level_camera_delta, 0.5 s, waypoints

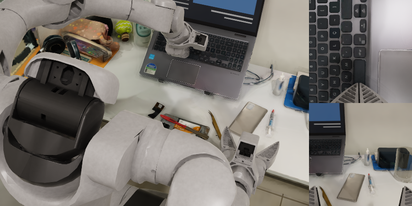R 245 825 679, 34 35 87, 93 1 -37, 119. L 111 930 1149, 22 81 54, -29 58 -76, 0. Camera 1009, 0 72 70, 100 0 0

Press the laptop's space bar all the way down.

L500505502500500500500
